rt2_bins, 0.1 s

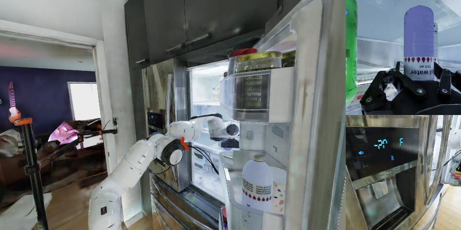R 921 39 319, 75 55 -36, -60 80 -1, 75. Camera -75 -583 661, 59 79 -15, 80 -60 -4

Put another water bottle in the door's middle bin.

0 128 128 128 128 128 128 36
